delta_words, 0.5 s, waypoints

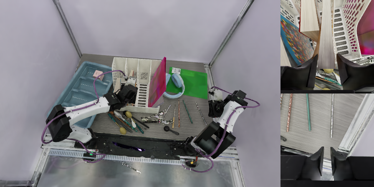R 452 833 355, -10 91 40, 97 1 23, 17. L -50 808 468, 21 61 76, 97 -1 -26, 46. Camera 978, 1 86 51, 100 -2 0

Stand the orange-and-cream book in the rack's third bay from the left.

R right 0 open 1 L down 18 away 3 tipnear 1 cw 1 tipleft 1 close 45
